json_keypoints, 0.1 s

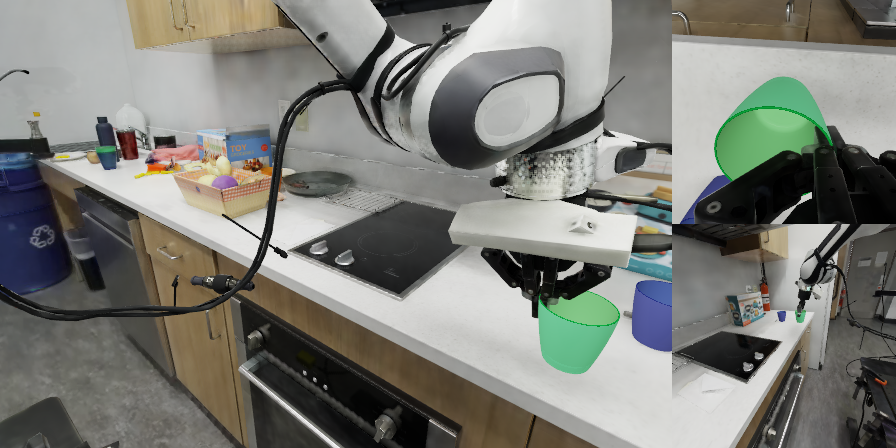R 599 -320 95, 24 -11 -96, -1 99 -12, 4. Camera 159 -368 350, 71 60 -37, 65 -76 -1
{"arm": {"points": [570.2, -306.8, 210.7, 599.2, -332.3, 96.4, 599.0, -308.4, 93.6]}}

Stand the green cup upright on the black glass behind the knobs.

{"arm": {"points": [583.1, -284.2, 210.5, 612.6, -307.9, 96.2, 612.4, -288.0, 93.7]}}
